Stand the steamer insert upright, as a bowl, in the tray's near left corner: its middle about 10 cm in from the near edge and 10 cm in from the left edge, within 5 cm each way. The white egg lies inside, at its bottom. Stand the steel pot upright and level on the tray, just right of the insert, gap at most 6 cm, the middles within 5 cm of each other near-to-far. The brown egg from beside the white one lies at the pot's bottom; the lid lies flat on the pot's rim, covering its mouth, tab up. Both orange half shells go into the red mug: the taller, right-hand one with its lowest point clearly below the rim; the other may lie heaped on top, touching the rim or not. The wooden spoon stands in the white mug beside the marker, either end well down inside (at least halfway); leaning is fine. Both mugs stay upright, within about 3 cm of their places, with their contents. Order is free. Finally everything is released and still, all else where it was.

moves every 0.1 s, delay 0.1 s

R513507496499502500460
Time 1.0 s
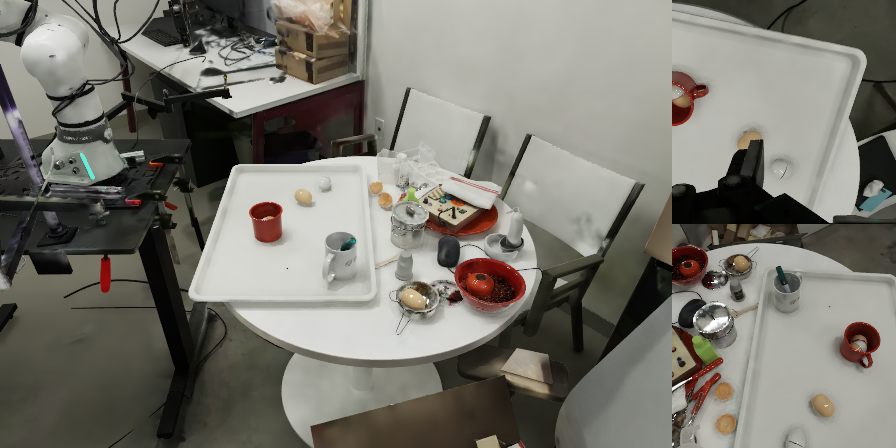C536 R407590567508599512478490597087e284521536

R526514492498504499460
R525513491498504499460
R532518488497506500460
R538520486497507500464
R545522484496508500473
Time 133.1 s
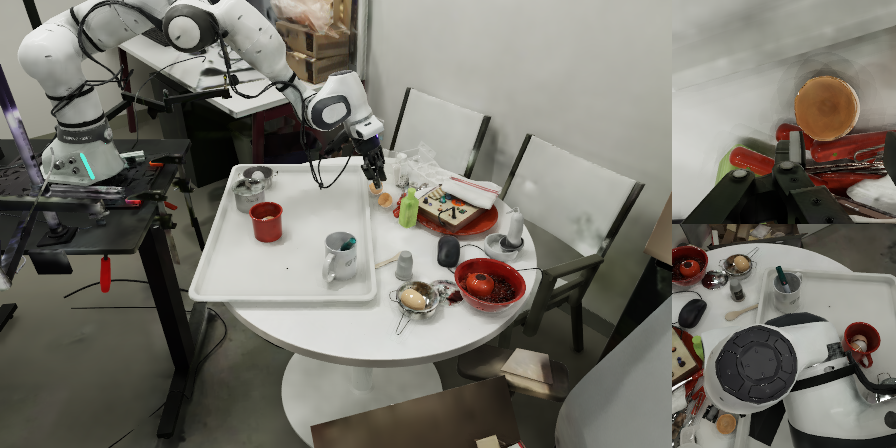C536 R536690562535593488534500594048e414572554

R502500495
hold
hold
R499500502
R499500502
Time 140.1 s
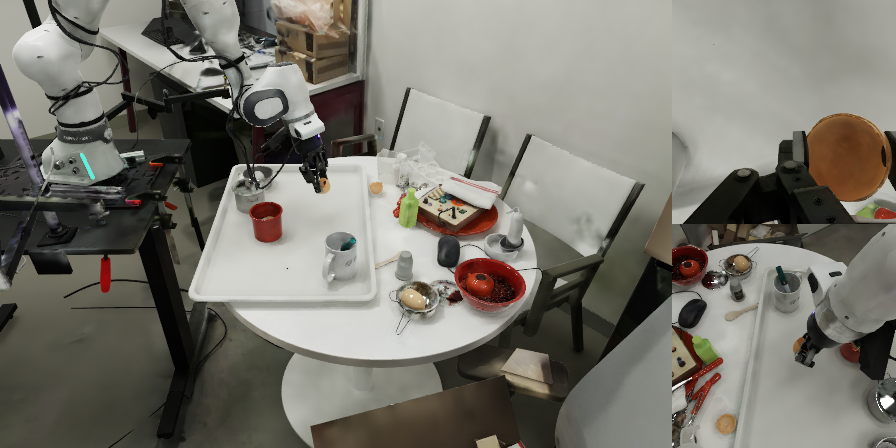C536 R490678536527596490533500594045e398534542

R455482483500500500490
R451483482
R460484486
R458485486
R458486486501499500490
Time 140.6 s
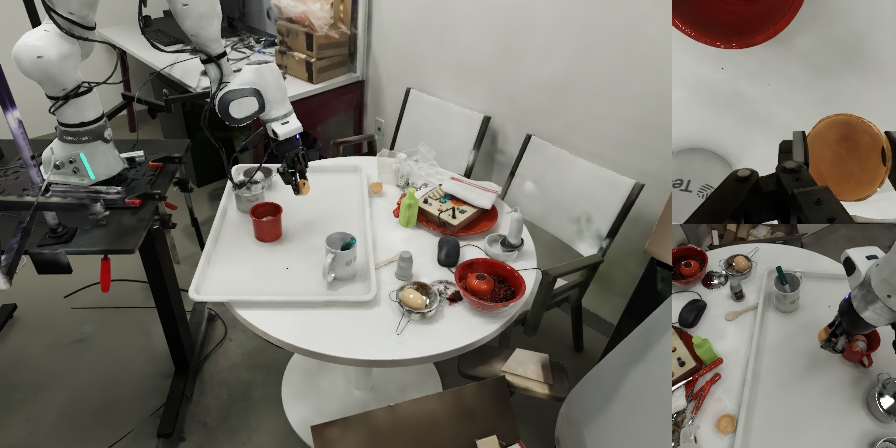C536 R476676530526596490534501594045e392527541

R457488485
R461488486
R471488490
R476493493
R480497495
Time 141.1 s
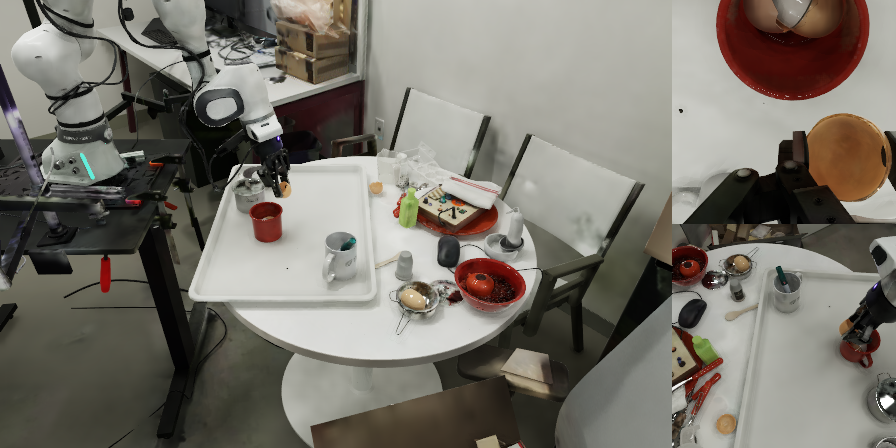C536 R465675525525596490534501594045e388524539

R482500495
R484500496
R487500498
R488501499
R489501499
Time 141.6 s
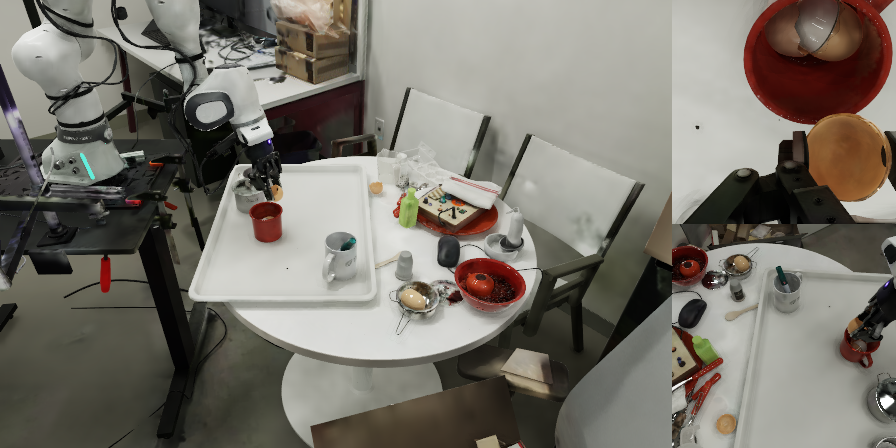C536 R461676523525596491534500594045e387523539

R489502498
R491502499
R494502499
R496501501
R497500501
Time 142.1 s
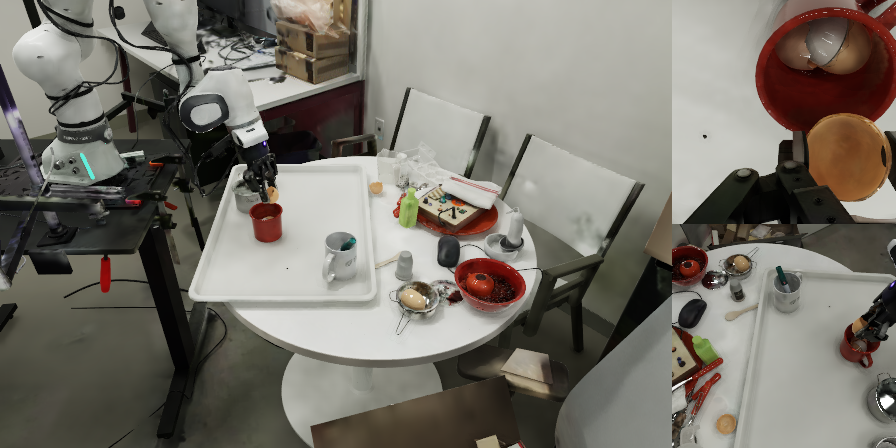C536 R458677522525596490534500594045e387523539

R498500501
R498500501
R498500501
hold
hold
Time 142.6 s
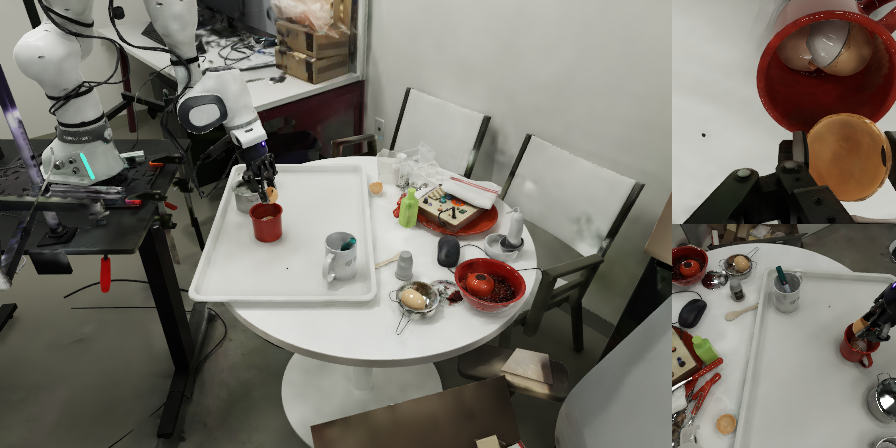C536 R458677522526596491532500595045e388523540

hold
hold
hold
R496509499
R491517498
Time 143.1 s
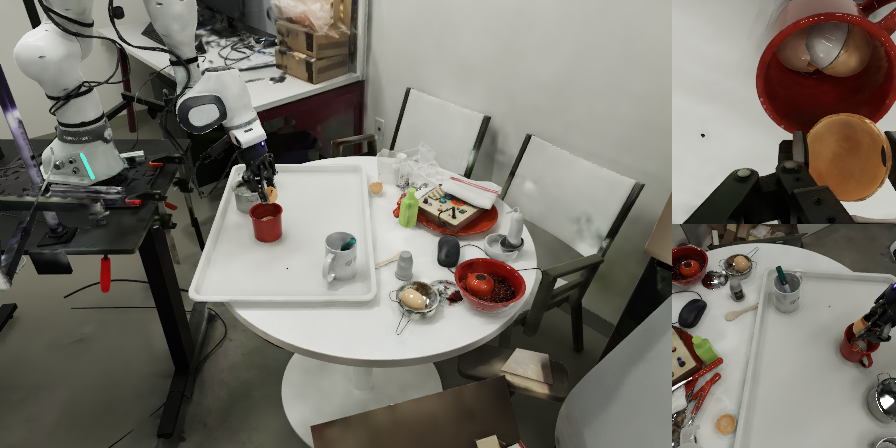C536 R457677522526596491533500594045e388524540

R491518498
R494521499
R498521499
R501520499
R503515498
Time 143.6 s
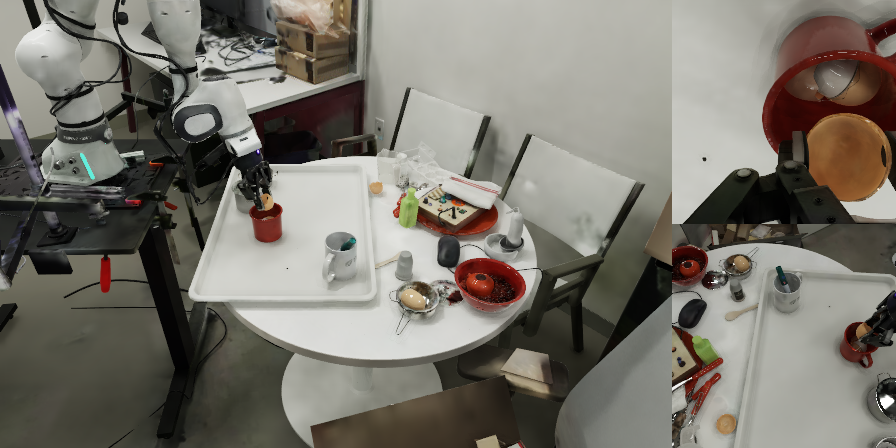C536 R454683522526596491532500595045e392527541

R506513498
R507512497
R508512497
R507512497
R507513498
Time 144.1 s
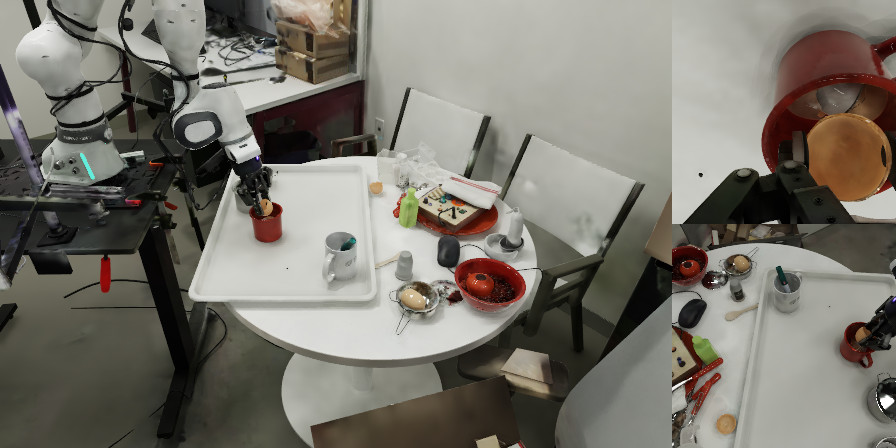C536 R453688522526596492532500595045e396531542

R507512498
R507509498
R507506498
R507504497
R507503497
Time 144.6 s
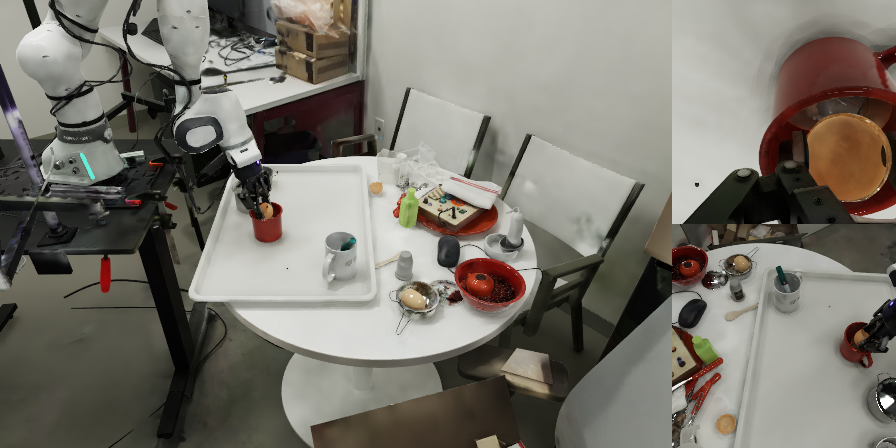C536 R453690522526596492532500595045e398533543

R506502498
R503502499
hold
hold
hold
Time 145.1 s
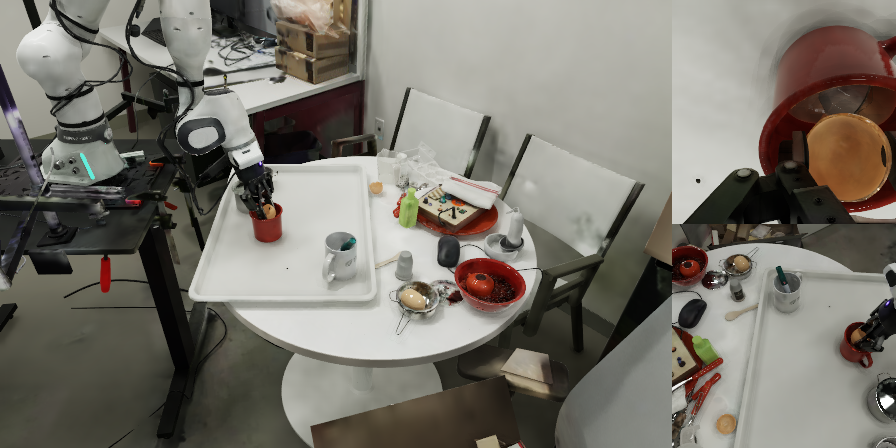C536 R455691522526596491534500594045e398534543

hold
hold
R500499500500499501514
R500499500500499501507
R500499500500499501507
R499500500
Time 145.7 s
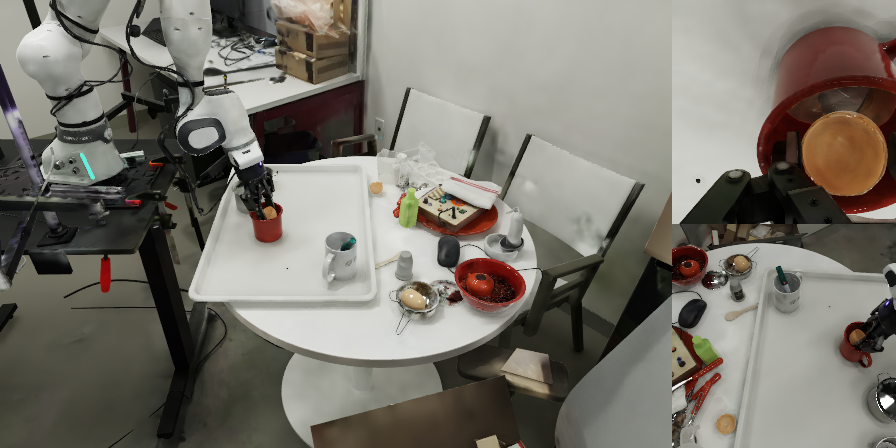C536 R455691522526596491533500594051e398535543

hold
hold
hold
hold
hold
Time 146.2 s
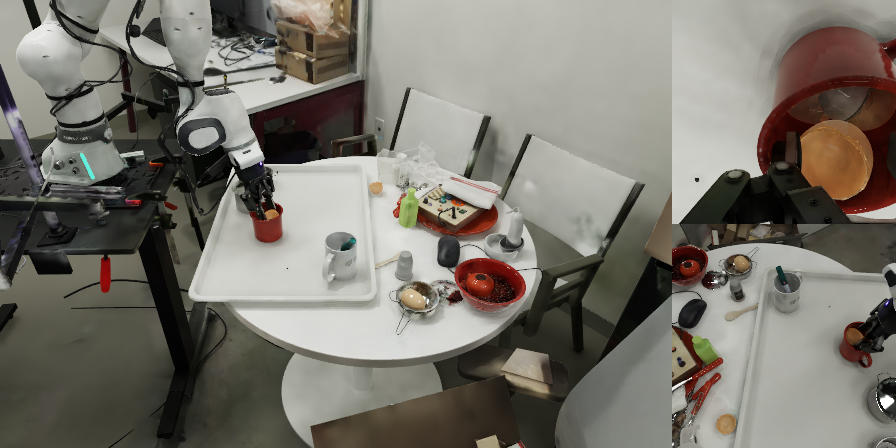C536 R455691522526596491533500594051e398534543

hold
hold
hold
R498488501
R498475501
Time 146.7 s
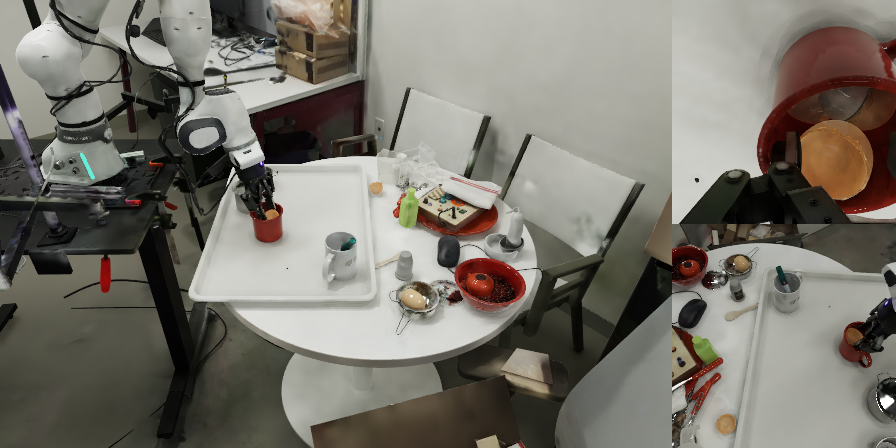C536 R455691522525596491533501595051e397533542

R504464504
R508454508501499499500
R517458516501498499500
R523466523501497499500
R529475528501496500500
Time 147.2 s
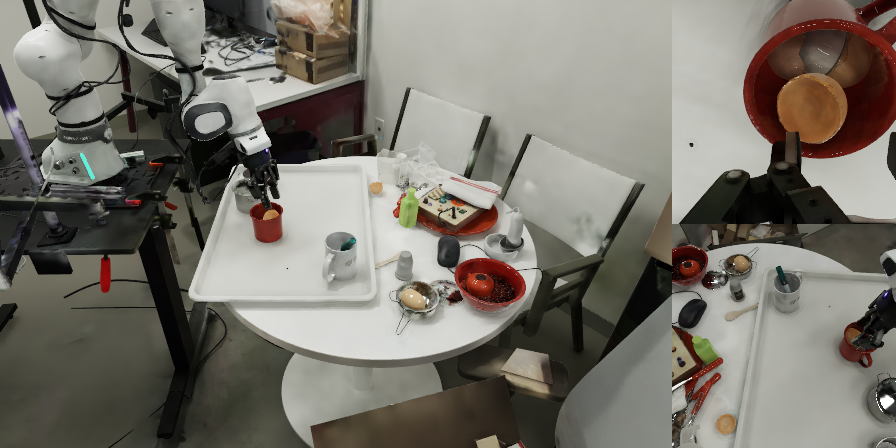C536 R460680525525596491530501595051e391527540

R523485521500497500500
R527491520500496500500
R530495520500496499500
R537496524500495499500
R531499520500496499500
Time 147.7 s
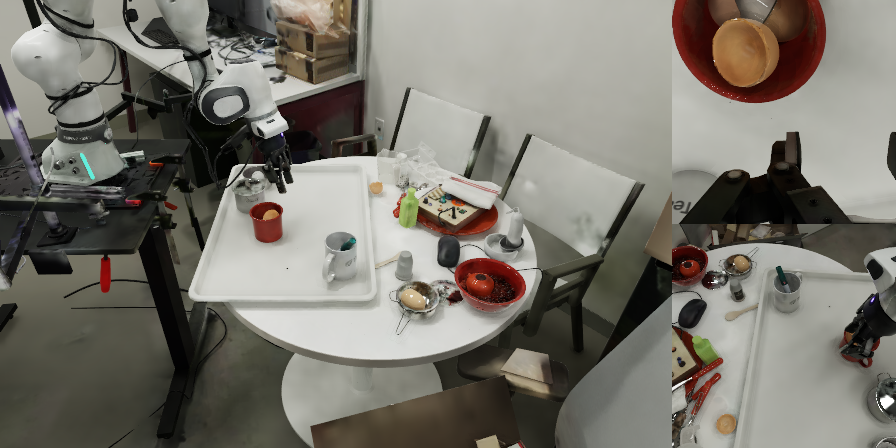C536 R470674534525597493525501597051e389525540

R534503522500496500500
R536506524501495500500
R541508527501494500500
R535508522501496500500
R536510522501496500500
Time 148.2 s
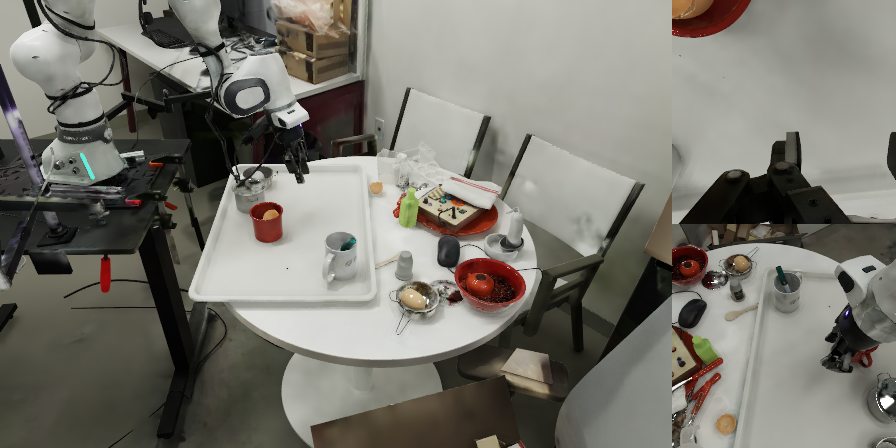C536 R480673542525597494518502598051e391527540

R538511525501495500500
R542511528502494500500
R536511524502496500500
R537512524502496500500e521525507
R539513526501495500500
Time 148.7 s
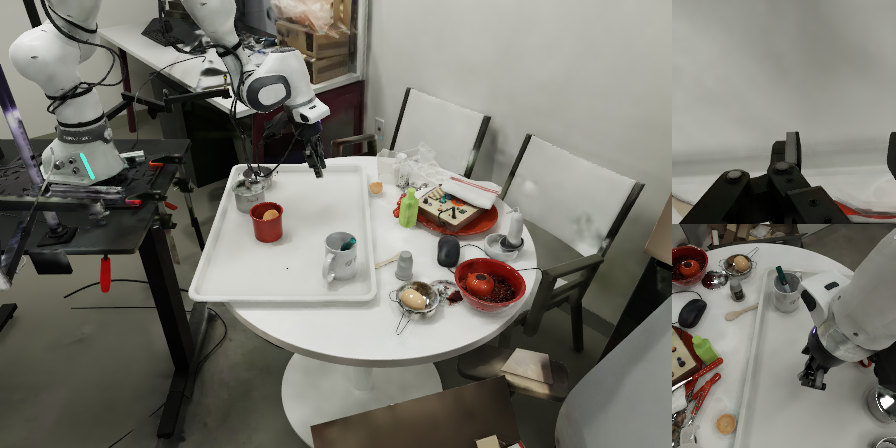C536 R492673550525597496511501599051e396532540

R543514530501494500500
R535513527501495500500
R537515529501495500500
R539516530501495500500
R543516533501494499500
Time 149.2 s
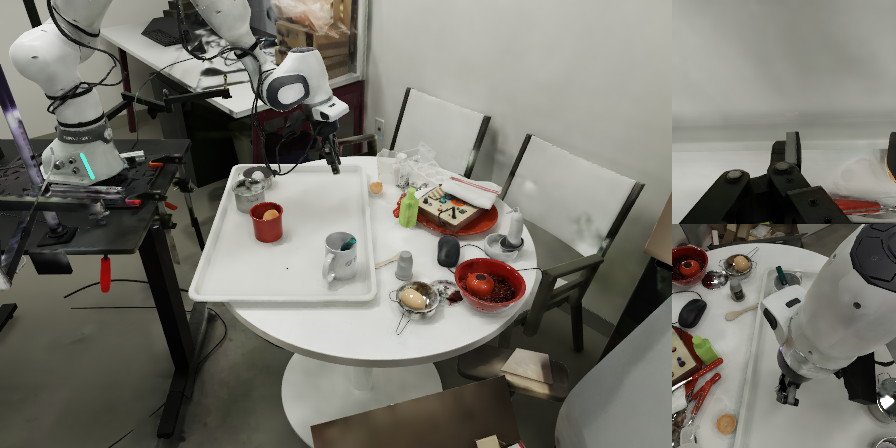C536 R505675559525597498504501600051e402540542

R537515529501495499500
R537518530501495499500
R539519531501495500500
R543521534501495500500
R537519529501496500500
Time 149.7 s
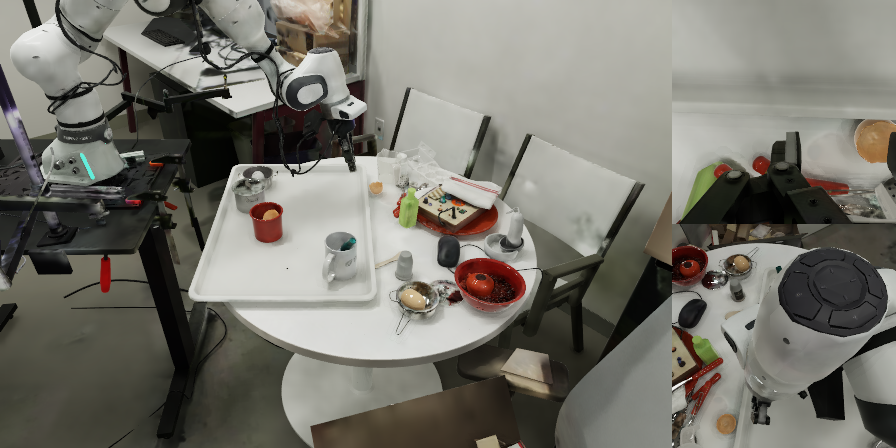C536 R515677566525597500498501600051e407548543

R536522529501496499500
R533523527501496499500
R532523526501496499500
R529522525501497499500
R524520523
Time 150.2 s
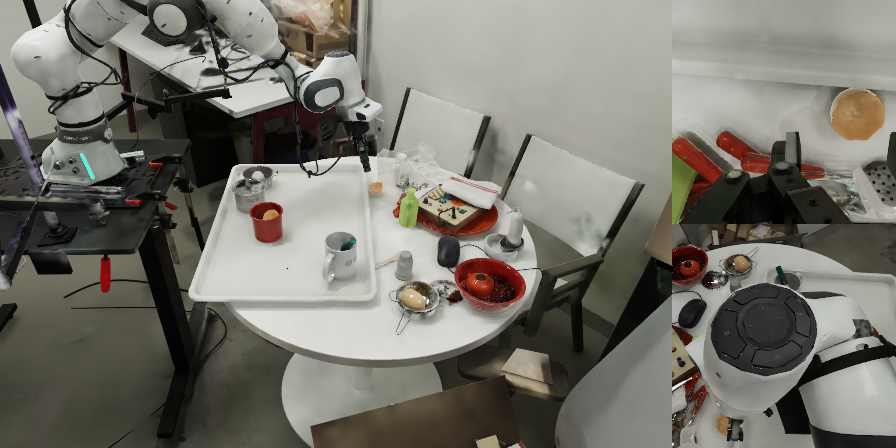C536 R525681573525597501493501600051e412559546

R519520520
R515520517
R512519516501498499500
R510518515
R508518515
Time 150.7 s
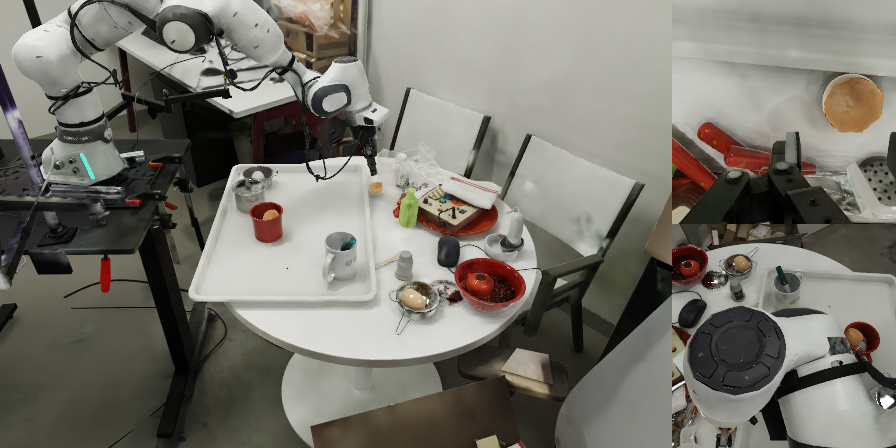C536 R530686575525597501492501600051e414567548

R508517515
R507516515
R506513515
R505511514
R504509514
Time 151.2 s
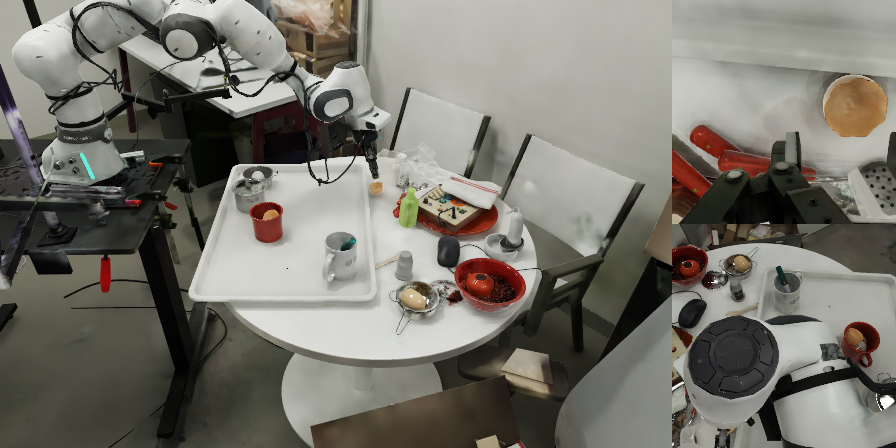C536 R531689575525597502491501600051e415571548

R503508513
R503508514
R502508514
R502507512
R502505506
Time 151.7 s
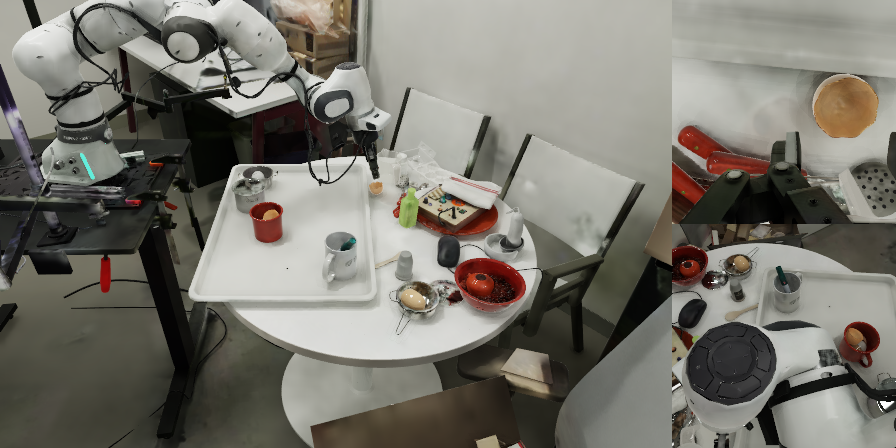C536 R532690578525597503491499600051e415573549

R503502500
R503500496
R502499496
R500499497
hold
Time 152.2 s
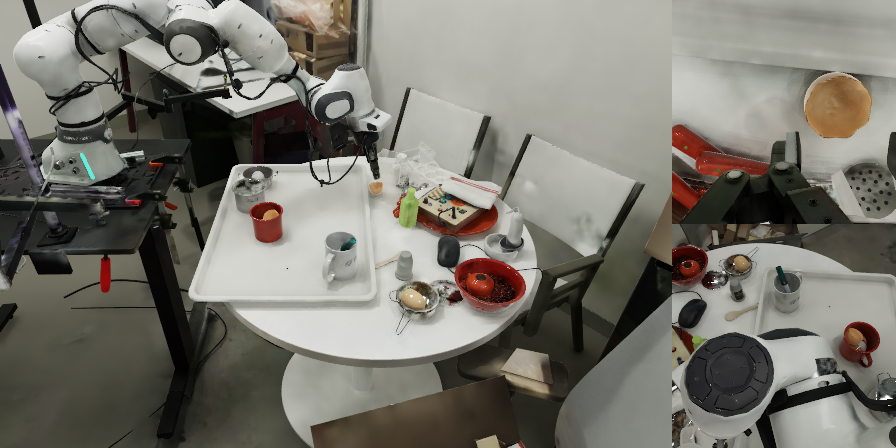C536 R533691579526597502490500600051e415575551

hold
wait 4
R501510503500495500508
R503519504500491500508
R503519504500492500506
R506522505501494500500
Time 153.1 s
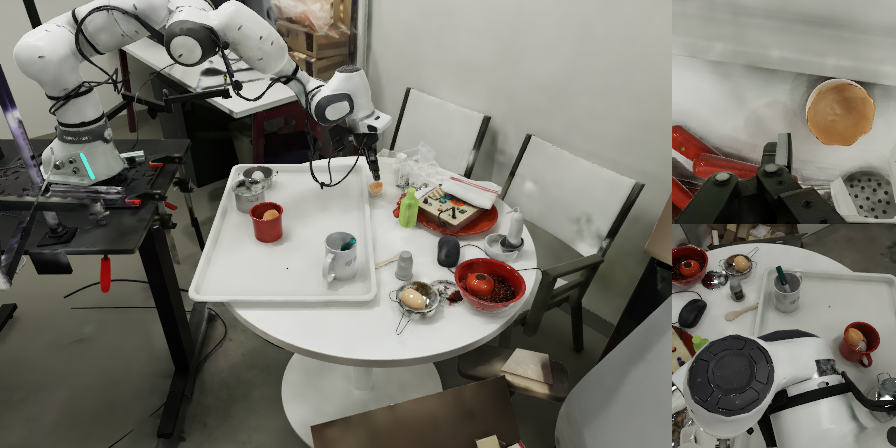C536 R532694579525597502484501599060e415577551

R508521505502497500500
R509520505
R508515504
R507513504
R507511504
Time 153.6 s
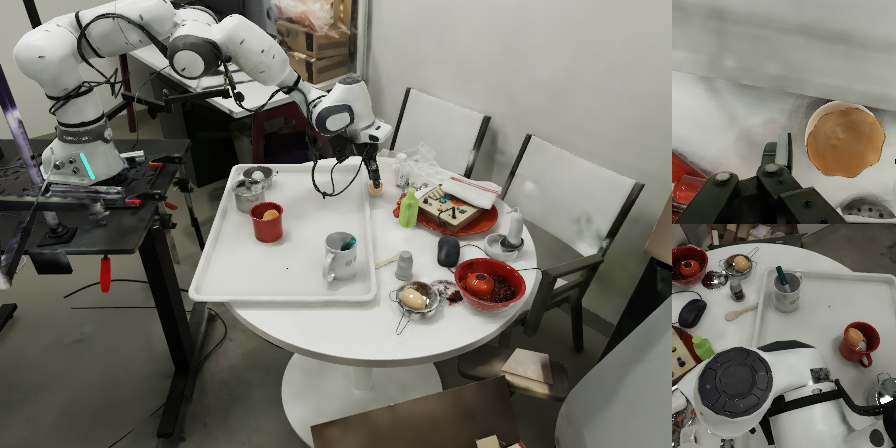C536 R533701579525597503482501598060e415584551

R506510503
R506510503
R505510503
R505511503
R505508503
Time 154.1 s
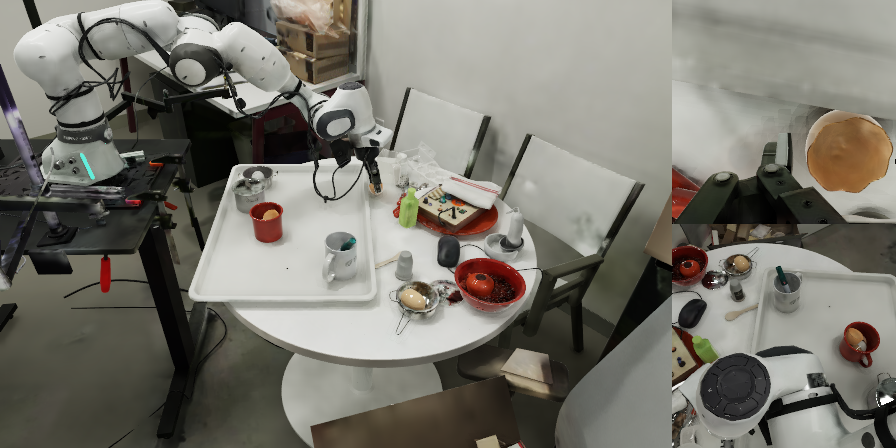C536 R533704580525597503481501598060e415588552

R504505502
R504503502
R503501502
R503500502
R502500502
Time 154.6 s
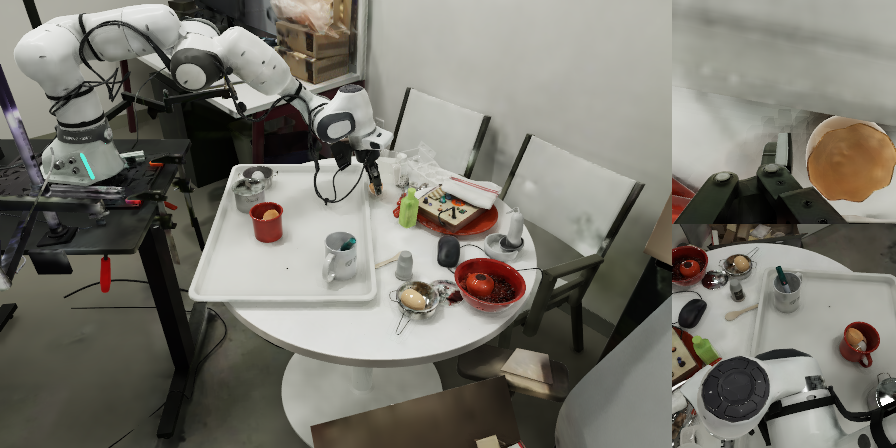C536 R534706580525597504482501598060e415591552

R502500501
hold
R501501499
R501501498
hold
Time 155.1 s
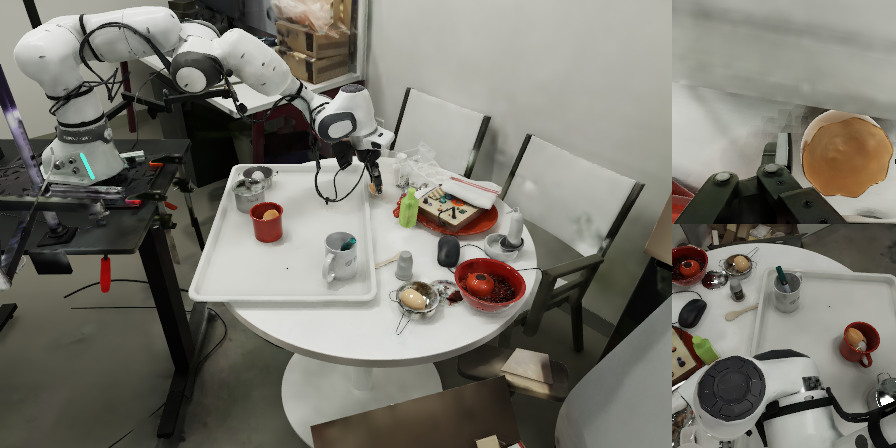C536 R535706580525597505482500598060e415592552

hold
hold
hold
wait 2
R499500500499499500460
R499500500499499500460
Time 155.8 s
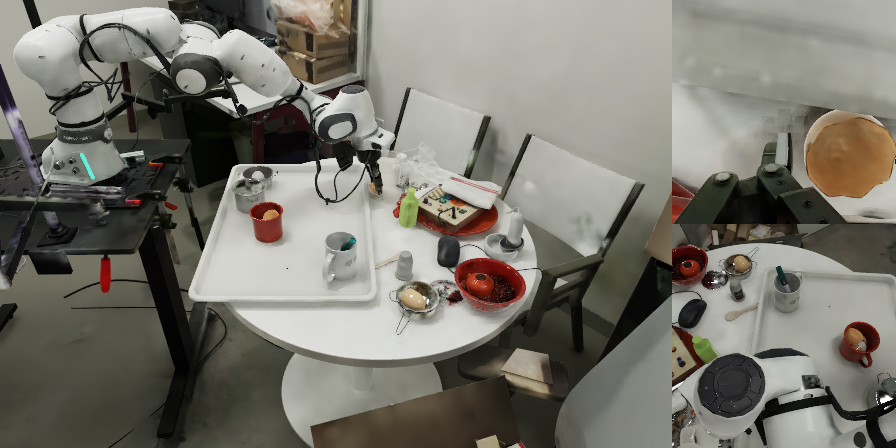C536 R535706580525597505482499598056e415592552

R499500500499499500460
R499500500499500500460
R499500500499500500460
R499500500499500500460
R499500500499500500460
